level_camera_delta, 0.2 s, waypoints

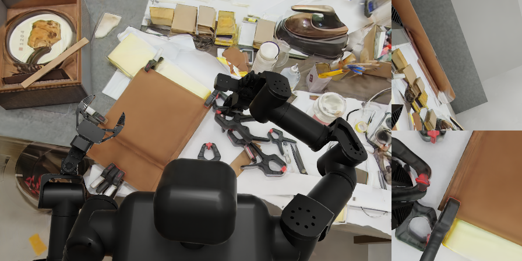R 132 1085 501, -35 94 2, 12 2 99, 22. L -249 904 447, 48 -9 87, 83 39 -41, 94. Camera 1167, 1 93 36, 100 -1 0

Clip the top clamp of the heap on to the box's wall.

R477441500488513515478 L500499500499499500500
